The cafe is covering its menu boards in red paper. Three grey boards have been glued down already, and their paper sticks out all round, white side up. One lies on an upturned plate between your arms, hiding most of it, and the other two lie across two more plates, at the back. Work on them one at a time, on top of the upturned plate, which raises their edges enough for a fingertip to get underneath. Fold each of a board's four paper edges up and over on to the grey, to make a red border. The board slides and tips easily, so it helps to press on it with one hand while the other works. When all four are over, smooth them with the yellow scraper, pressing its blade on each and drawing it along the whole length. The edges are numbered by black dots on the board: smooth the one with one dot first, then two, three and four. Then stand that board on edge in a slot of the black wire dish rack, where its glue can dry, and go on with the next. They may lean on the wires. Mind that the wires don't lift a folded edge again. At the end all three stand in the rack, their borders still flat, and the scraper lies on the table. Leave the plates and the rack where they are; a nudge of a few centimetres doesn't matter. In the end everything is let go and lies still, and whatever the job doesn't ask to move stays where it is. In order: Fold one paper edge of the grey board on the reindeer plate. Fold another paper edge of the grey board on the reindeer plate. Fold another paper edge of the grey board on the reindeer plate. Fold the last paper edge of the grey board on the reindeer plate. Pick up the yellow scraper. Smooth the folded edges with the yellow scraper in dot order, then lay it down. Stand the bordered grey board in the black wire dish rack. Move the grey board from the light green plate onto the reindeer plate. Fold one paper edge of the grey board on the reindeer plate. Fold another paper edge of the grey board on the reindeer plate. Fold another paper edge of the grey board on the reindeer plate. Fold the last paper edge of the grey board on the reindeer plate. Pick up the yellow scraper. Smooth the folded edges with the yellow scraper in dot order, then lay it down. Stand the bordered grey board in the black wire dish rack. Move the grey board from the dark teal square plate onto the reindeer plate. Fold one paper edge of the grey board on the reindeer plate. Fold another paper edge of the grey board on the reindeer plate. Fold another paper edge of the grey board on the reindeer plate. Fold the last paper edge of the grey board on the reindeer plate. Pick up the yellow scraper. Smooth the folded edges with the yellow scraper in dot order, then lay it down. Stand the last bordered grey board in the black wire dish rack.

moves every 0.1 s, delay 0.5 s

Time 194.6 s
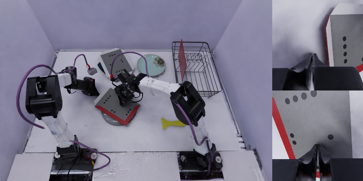C558 R482706359450586510565531569000 L448711378570566529568453443000

R531545473490499481500 L513490491497503491500
R532545473490499481500 L513482496500502485500
R531545473490499481500 L513476500502502481500
R532545473490499481500 L512474502504502480500
R531545473490499481500 L511477499502502483500
R531545473490499481500 L512481496500503486500
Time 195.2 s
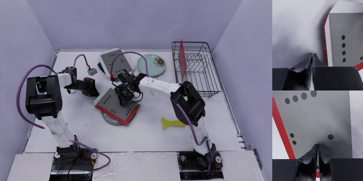C558 R482706359450586510565531569000 L448711377570566527567451444000

R532545474490499481500 L515486490497504489500
R532545473490499481500 L516490486494504492500
R531545473490499481500 L517494482491505495500
R532545473490499481500 L517498479489505498500
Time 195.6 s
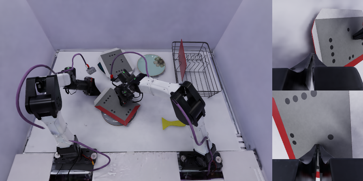C558 R482706359450586510565531569000 L452705376581552527557442442000

R532545473490499481500 L517504476488506503500
R531545473490499481500 L514509477488506507500
R531545473490499481500 L506517479490505514500
R531545473490499481500 L499524483491504520500
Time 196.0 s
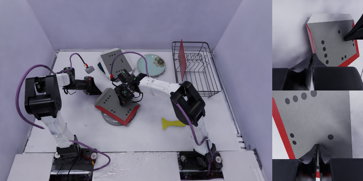C558 R482706359450586510565531569000 L454703376585547526552438441000

R531545473490499481500 L497513490495502512500
R532545474490499481500 L497500495497500501500
R532545473490499481500 L498492498498498494500
R531545473490499481500 L500485501499498488500
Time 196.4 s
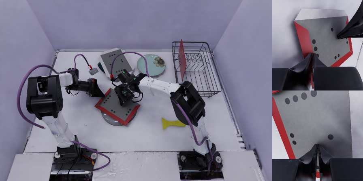C558 R482706359450586510565531569000 L459704370585550517550434444000

R524534480493499486500 L502478500499498489500
R516522487495499491500 L504475498499499492500
R509513493497500495500 L505473497499500495500
R504505496499500498500 L505471497
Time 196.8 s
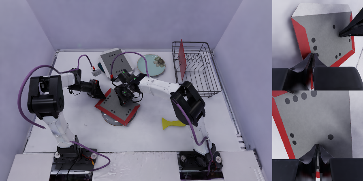C558 R482706359450586510565531569000 L459705369583553515552435444000

R500502497499499499500 L505471499
R501494497 L506474500499498501500
R502489497 L507479499497496502500
R502484497 L506482498496495504500
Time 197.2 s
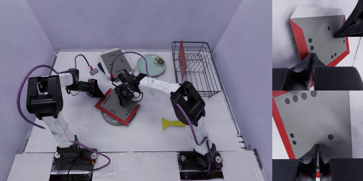C558 R482706359450586510565531569000 L459701369587547516547431446000

R502482498 L506488498496495505500
R503482497 L504494497495496506500
R504483496 L503499497495496506500
R504483496 L502500497496496506500
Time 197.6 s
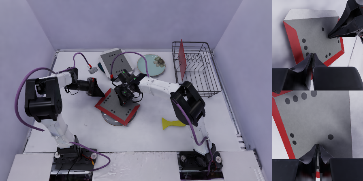C558 R482705359450586510566530569000 L460696369587546518547430446000

R504482497 L502499498497496506500
R503480497 L502497498498496506500
R503482497 L501497499498496505500
R504484497 L500498499499497505500
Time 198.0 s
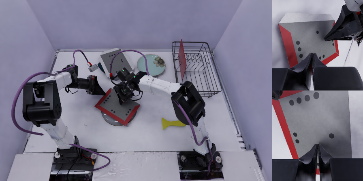C558 R481703360450586510566530569000 L461693369586547519550429450000

R504486497 L500500499499498504500
R503486498 L500500500499498504500
R502485498 L500500499499499504500
R502485499 L500500499500499504500
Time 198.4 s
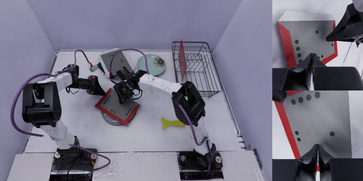C558 R482701360450586509566530569000 L462693368585549520552429453000

R502486499 L500499499500499503500
R502488499
R501490499
R500493500
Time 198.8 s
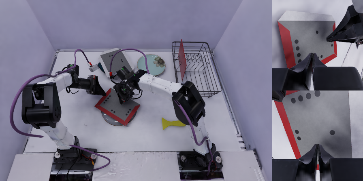C558 R482701359451587508566530569000 L462692368584551520554429454000

R499498501
hold
R500503500
R500503500
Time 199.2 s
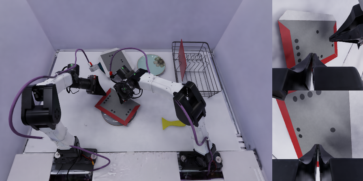C558 R483698359451587508566530569000 L462692368582553521556431454000

R500503500
R500503500
R500503500
R500503500
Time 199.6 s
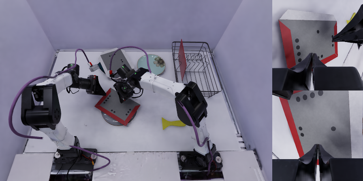C558 R483696359451586509565530569000 L462692368582553521557431455000

R500503500
R500503500
R500503500
R500503500
R500502500
R500502500
R500502500
R500502500
R507494507498498504500 L506500497496495504500
R515486513495495507500 L511500494493490509500
R525487521492491512500 L515499491491487513500
R531488524489488515500 L513495495492484515500
R524492516490488514500 L506495501494485513500
R521497511488485515500 L504499502493483513500
R520503506486482516500 L504502500491482514500
R515504501486483514500 L504502500493484513500
R517511501487485513500 L506499498492483514500
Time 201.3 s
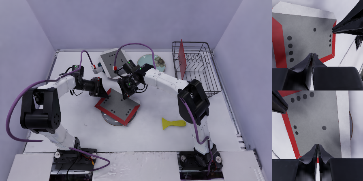C558 R490694367444583505561537570000 L468692363576561521564432464000

R516514498487487512500 L505499497491481515500
R507523493490489510500 L507498495490479517500
R502533490491492507500 L509496495489478518500
R498540487493494505500 L508493498490477519500
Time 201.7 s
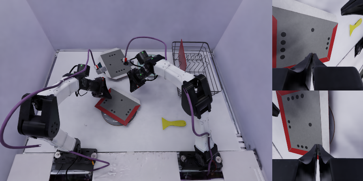C558 R497693375435576495551548572000 L470692362568570523573437475000

R495544487494495505500 L507491501491476519500
R495535490495497504500 L504499502492478517500
R495522491495497504500 L500509502493481515500
R494509492496498504500 L495523504495485512500
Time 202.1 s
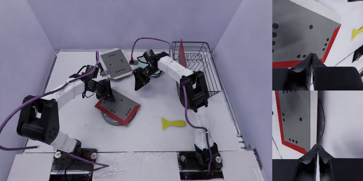C558 R503700379430570484540556572000 L476694357554582521584446493000

R494503492496498504500 L493530506497489509500
R495503491495498504500 L494529507498493507500
R496503490495498503500 L495529507497495506500
R497503490495498503500 L497525509497496506500
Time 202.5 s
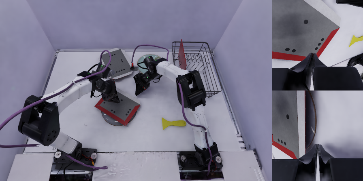C558 R503710378430569481538558572000 L481692355539589521590458510000

R498504491496498501500 L497523509497497506500
R499504493496499500500 L496522507497498507500
R500503495 L495521507497498507500
R501501497 L491518504498498508500
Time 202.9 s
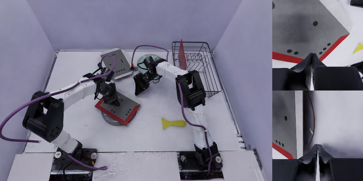C558 R502710378429568481536559572000 L480700355532593518592464519000

R501499498 L487515502498498509500
R501498499 L483518499498498511500
L483518498498498511500
L481520496497499512500
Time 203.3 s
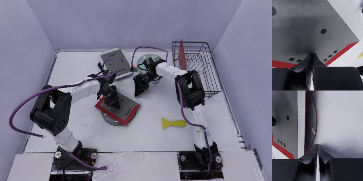C558 R502711377428566478535561571000 L479707354529595511593469522000

R500498501 L479522495497499513500
R500498502 L477523493496498514500
R500498502 L475525492496498515500
R499498502 L473527490495498516500
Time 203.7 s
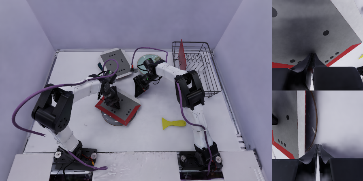C558 R502711376428566477535562570000 L480707354529595511592469522000

R499498502 L471528489495498517500
R499498502 L471528488494499518500
R500498502 L471528488495499517500
R500498502 L471528488494498517500
R499498502 L471528488494498517500
R499499502 L471528488495498517500
R499498502 L471528488494498517500
R500499502 L471528488495498517500
R500499502 L471528488494499517500
R500499502 L471528488494499517500
R500499502 L471528488494498517500
R500499502 L471528488494498517500
L471528488495499517500
L471528488495499517500
L471528488495498517500
R499501495499499499500 L471528488494498517500
R498501489497498498500 L471528488494498517500
R496500485496498498500 L471528488495499517500
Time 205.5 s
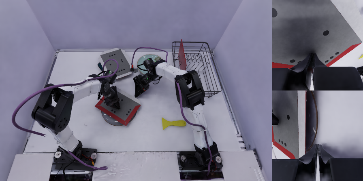C558 R502711376428566477535562570000 L480707354529595511592469522000

R494499481495497498500 L471528488494499517500
R493491484493497505500 L471528488494499517500
R494483488491499511500 L471528488495498517500
R496477492489500516500 L471528488494498517500
R495473493489500519500 L471528488495499517500
R496475491489500516500 L471528488495499517500
R494478486489498513500 L471528488494498517500
R491483481489497509500 L471528489495498517500
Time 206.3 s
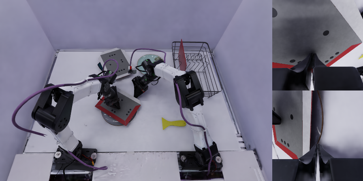C558 R500710372428564473533565569000 L480707354529595511592469522000

R490486477490496506500 L471528488495499517500
R490490475491496503500 L471528488494499517500
R489494472491495500500 L471528488495499517500
R489499471493494496500 L471528488494498517500
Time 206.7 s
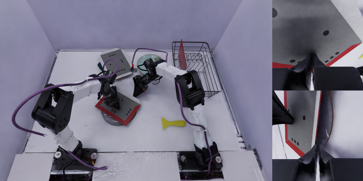C558 R499705372421554470525572564000 L480707354529595511592469522000

R491505472495494493500 L471528488494499517500
R495512478500495488500 L471528488494499517500
R499520484504496484500 L471528488495499517500
R502510490501498491500 L471528489495499517500
